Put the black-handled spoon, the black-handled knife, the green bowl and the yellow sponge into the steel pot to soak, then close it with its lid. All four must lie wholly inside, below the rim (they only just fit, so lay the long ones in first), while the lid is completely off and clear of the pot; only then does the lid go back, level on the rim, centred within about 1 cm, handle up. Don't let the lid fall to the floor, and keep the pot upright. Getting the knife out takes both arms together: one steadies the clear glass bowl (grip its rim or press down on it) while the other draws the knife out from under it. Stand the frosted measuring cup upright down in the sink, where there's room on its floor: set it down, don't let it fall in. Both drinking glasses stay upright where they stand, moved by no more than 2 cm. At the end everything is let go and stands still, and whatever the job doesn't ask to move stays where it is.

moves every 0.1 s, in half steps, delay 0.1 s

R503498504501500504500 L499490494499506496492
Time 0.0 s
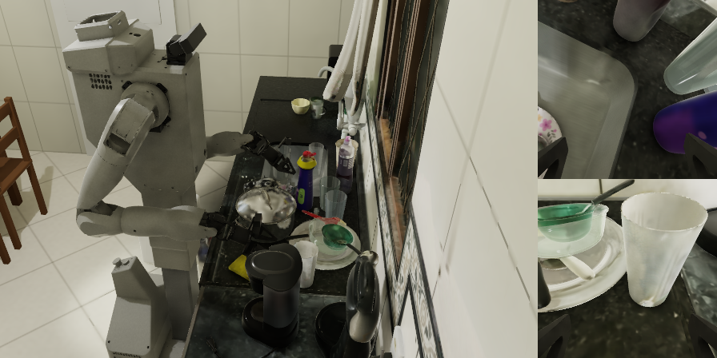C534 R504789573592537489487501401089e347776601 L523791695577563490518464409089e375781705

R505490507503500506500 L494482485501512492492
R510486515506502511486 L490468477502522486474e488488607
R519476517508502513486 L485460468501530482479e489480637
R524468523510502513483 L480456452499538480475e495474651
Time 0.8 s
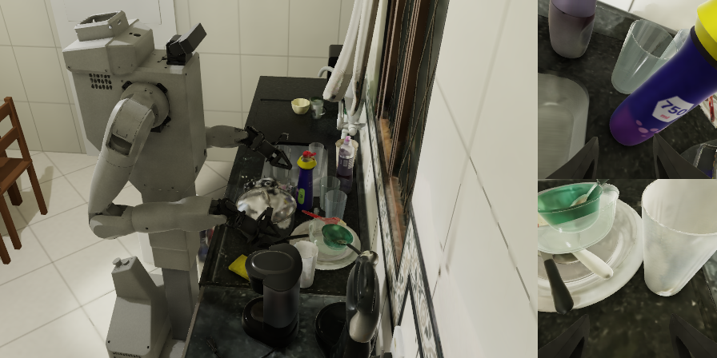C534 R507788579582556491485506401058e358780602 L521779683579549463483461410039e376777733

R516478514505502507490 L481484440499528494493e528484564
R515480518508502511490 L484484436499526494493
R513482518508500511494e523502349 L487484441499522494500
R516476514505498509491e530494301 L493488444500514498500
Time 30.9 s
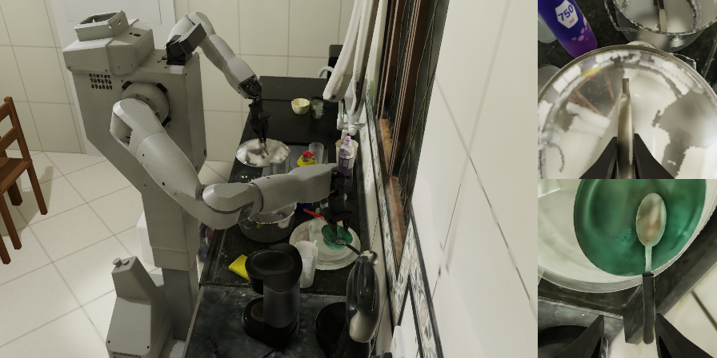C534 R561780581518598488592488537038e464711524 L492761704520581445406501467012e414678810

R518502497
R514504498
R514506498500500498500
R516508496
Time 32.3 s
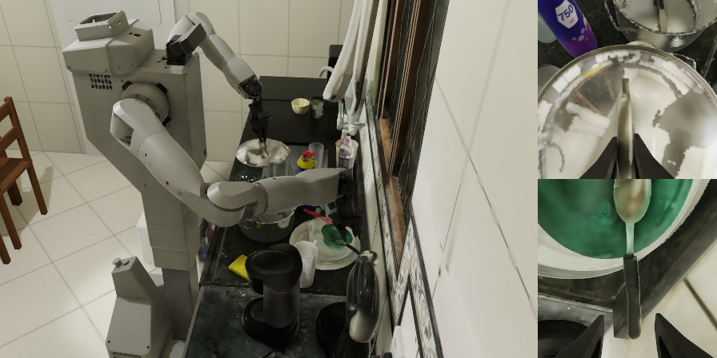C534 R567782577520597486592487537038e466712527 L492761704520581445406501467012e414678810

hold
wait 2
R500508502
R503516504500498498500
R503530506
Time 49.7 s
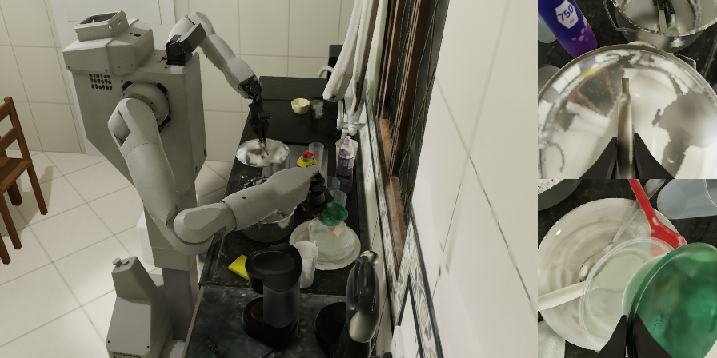C534 R541771599517593534589471534005e445726516 L492761704520581445406501467012e414678810

R442488531e476512492
R439498536502498500495
R433498541504496497495
R453498525
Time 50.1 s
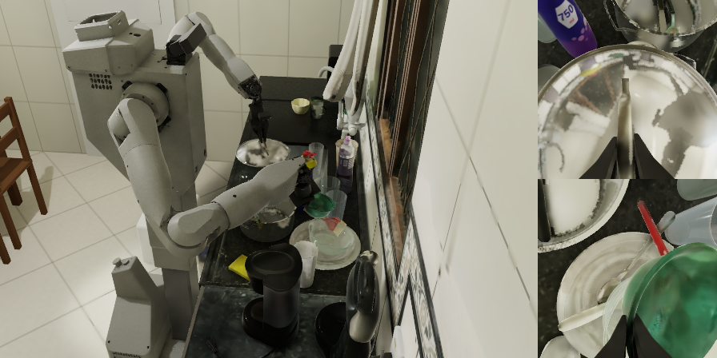C534 R529768607516592536588470536005e441727515 L492761704520581445406501467012e414678810

R455496523
R450496530500498498495
R439494538
R454496529
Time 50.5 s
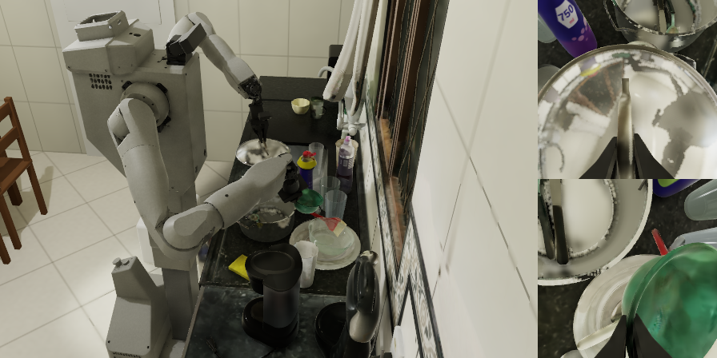C534 R520768613517592536588469537005e437728513 L492761704520581445406501467012e414678810

R454498527502498500495
R448496530502498498495
R437496536502496498495
R452496530
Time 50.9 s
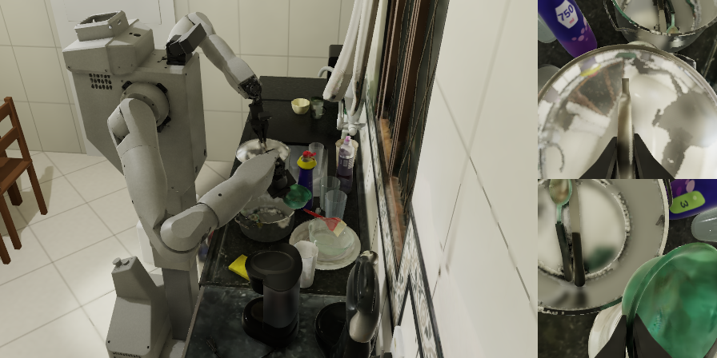C534 R509768619517591537587468538005e435730513 L492761704520581445406501467012e414678810

R456498527
R450496532501498496495e489518506
R439494540e487522508
R448498532
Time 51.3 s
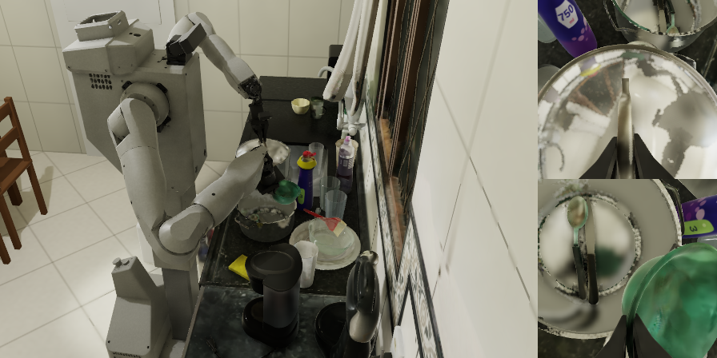C534 R500768625518591538586467540005e433732513 L492761704520581445406501467012e414678810

R458512531502496500495
R455526535
R470520527
R479540521
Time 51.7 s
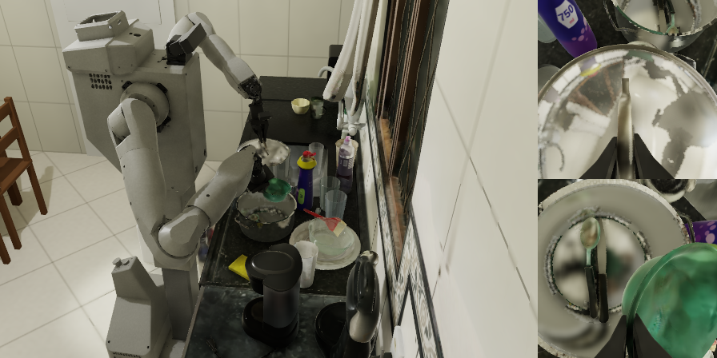C534 R491771631518591539585466541005e431735515 L492761704520581445406501467012e414678810

R502556512
R507556507
R503562506
R507560507
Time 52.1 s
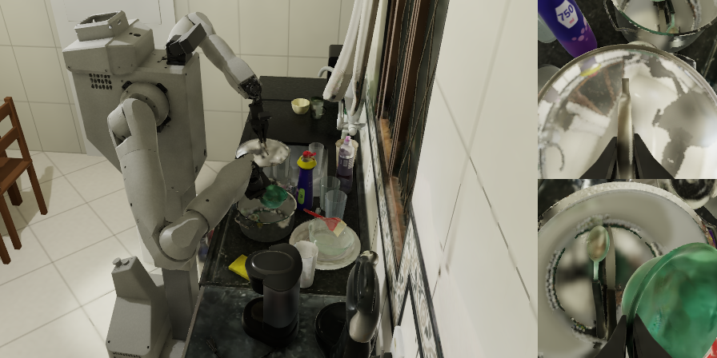C534 R490781633517590539585466541005e429739516 L492761704520581445406501467012e414678810

R509550509
R509542507
R509534507
R509530507e492520513
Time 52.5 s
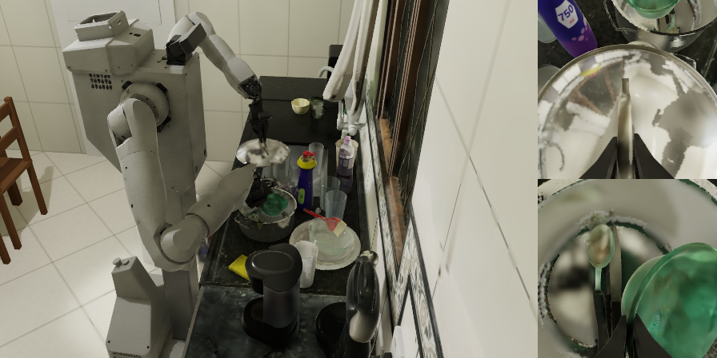C534 R491791634517591539585467541005e428743518 L492761704520581445406501467012e414678810

R509524505e494518511
R503520506
R503514506
R507512503
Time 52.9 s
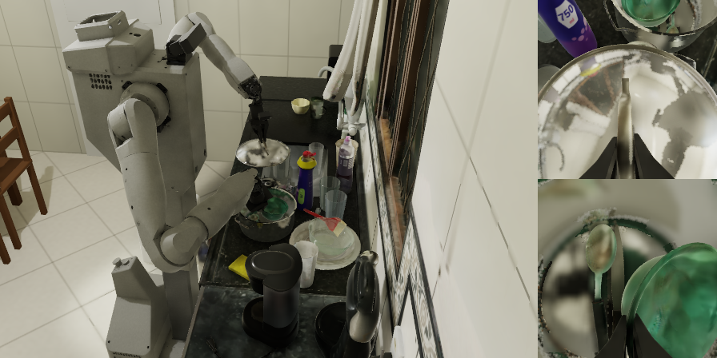C534 R491796635516591539585467541005e426746520 L492761704520581445406501467012e414678810

R509512503
R509512503
R505512503
R503506504
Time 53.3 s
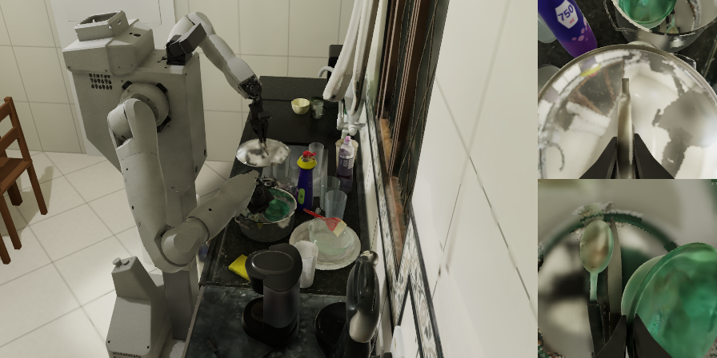C534 R493799635517590539585466541005e427746521 L492761704520581445406501467012e414678810

R503500504
R504496501500500498514
R504496501500500498496
R504498501500498500494
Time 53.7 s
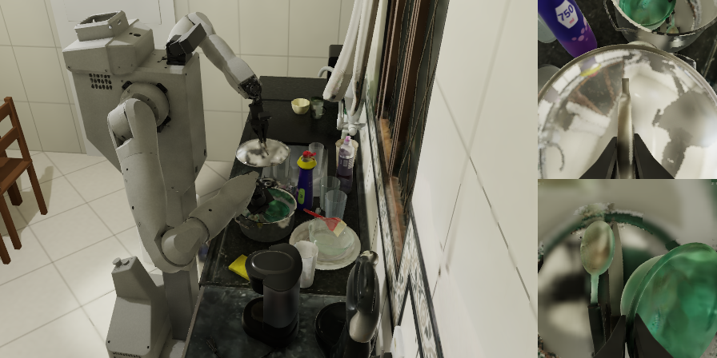C534 R492800635517590539585466541005e426747521 L492761704520581445406501467012e414678810

R504498501502498500495
hold
hold
hold
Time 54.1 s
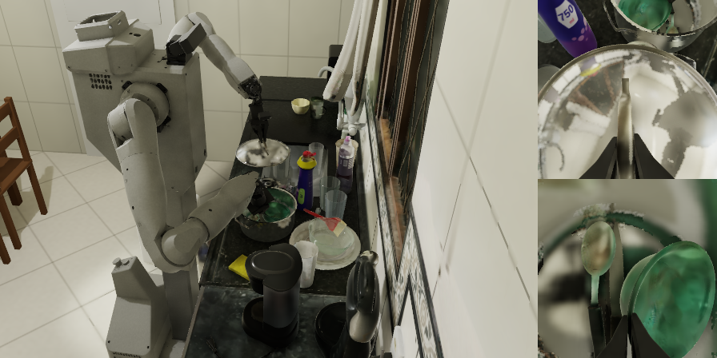C534 R493800636517590540584466542003e426747521 L492761704520581445406501467012e414678810

R500506500
R500512500
R500516498
R498518498
R496518499
R500500500500500500497
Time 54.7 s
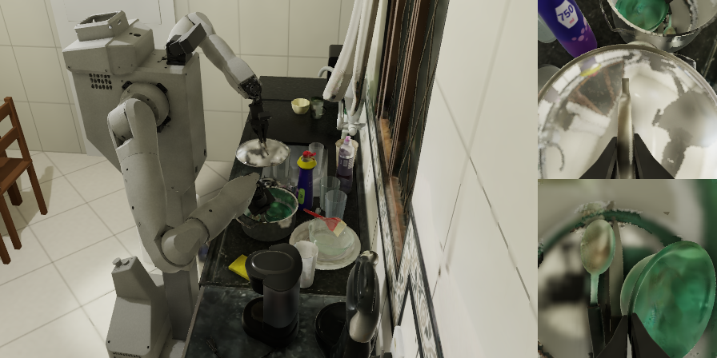C534 R494800636519589541584464541003e426747522 L492761704520581445406501467012e414678810

R500500500
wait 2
R498502500500500500523
R498502500500500500523
R498502498500500500518
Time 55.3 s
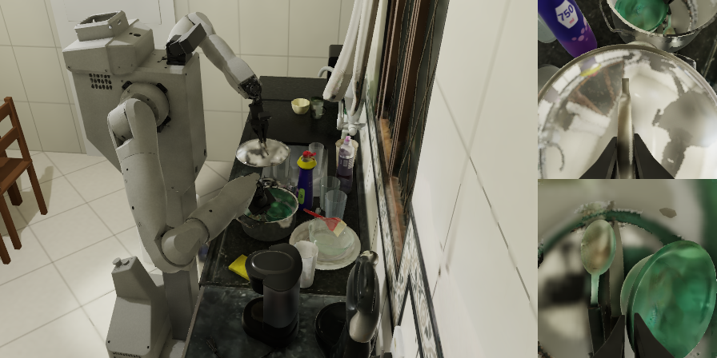C534 R494800636519589541583463541015e426747522 L492761704520581445406501467012e414678810

hold
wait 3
R499490496
R497482492
R493458483496498503500
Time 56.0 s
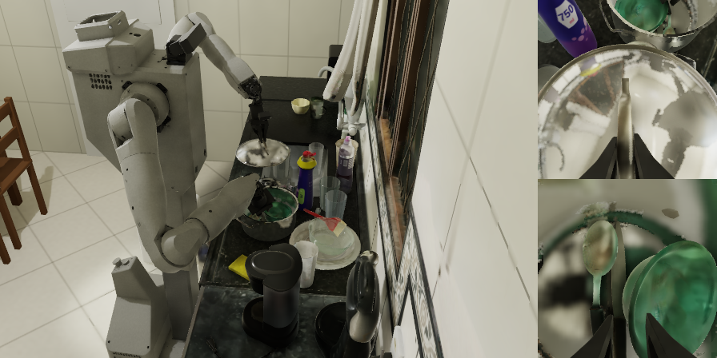C534 R494800636518589541583464541024e426747521 L492761704520581445406501467012e414678810

R492438477494494503500
R495416470492488503518
R500408464488482504518
R494432446487482506521
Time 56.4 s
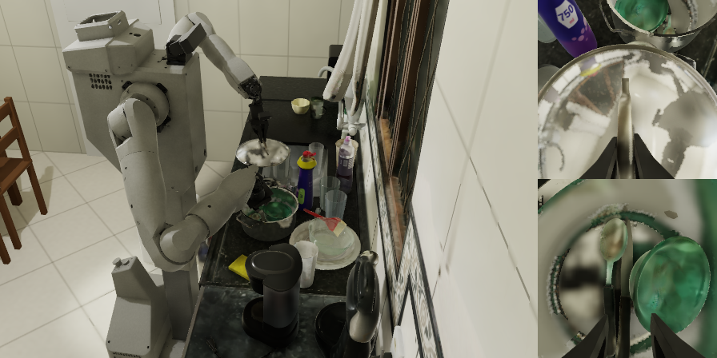C534 R490790631512592537582470548036e428742518 L492761704520581445406501467012e414678810

R496454434487484506512
R492476438489488506507
R488492437491488505511
R486498433491488505510
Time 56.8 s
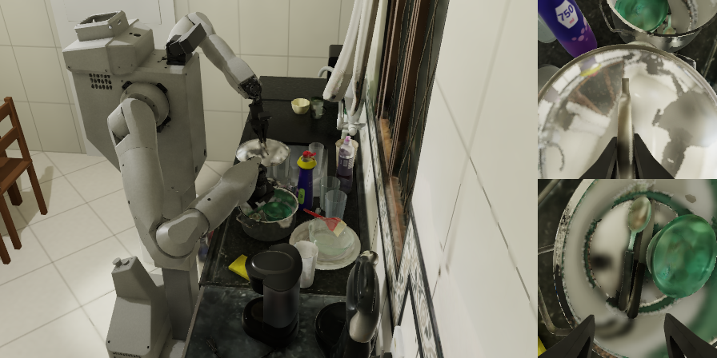C534 R490781620505595530578477559054e429733512 L492761704520581445406501467012e414678810

R482500422489488508506e461470468
R485500417489488506510e459470468
R488500421491488505510
R478506422489488508506
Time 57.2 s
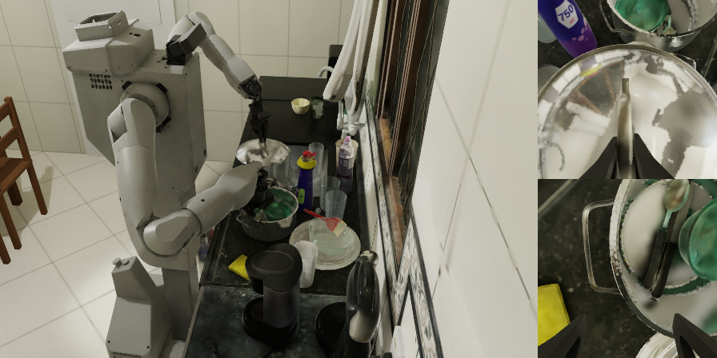C534 R487781606499597524572484567068e423727506 L492761704520581445406501467012e414678810

R480504422491488507511
R483502420491488507511
R485502417489490508506
R488512421489490506509
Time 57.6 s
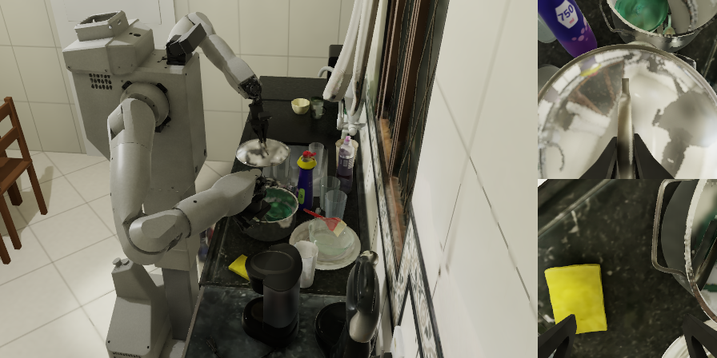C534 R482782592491598518566493575081e416721501 L492761704520581445406501467012e414678810

R486520425491490505508
R487522441493492505505
R493534457494498503500
R496542472
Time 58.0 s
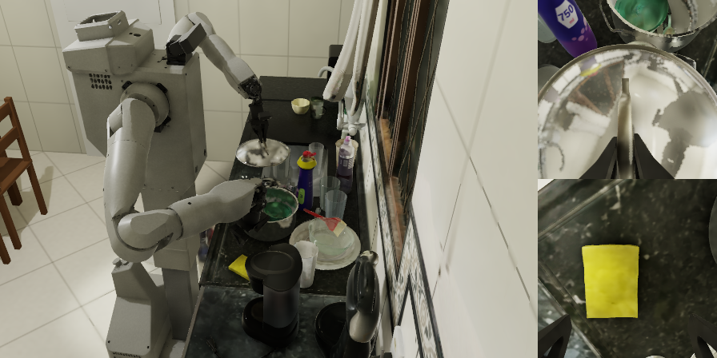C534 R480785579487599511561499579088e411716498 L492761704520581445406501467012e414678810

R491548481
R492538485500498502500
R498524488
R500520490
